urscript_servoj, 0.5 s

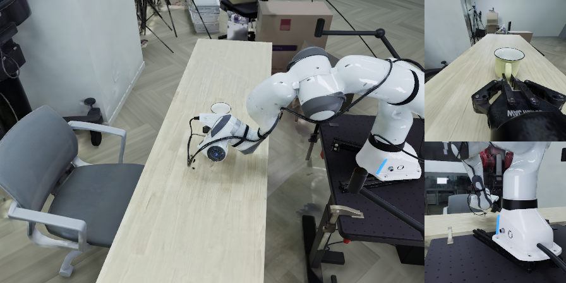R joints 25 69 -33 -93 -57 132 -34, 621 -241 46, 7 -94 -34, -100 -7 0, 17. Camera 514 967 1008, 8 -75 -66, -99 -11 0
servoj([0.4424, 1.2044, -0.5762, -1.6246, -1.0030, 2.2974, -0.6002])
rq_move(207)

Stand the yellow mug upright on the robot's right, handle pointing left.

servoj([0.4449, 1.2047, -0.5761, -1.6258, -1.0025, 2.2969, -0.6005])
rq_move(103)
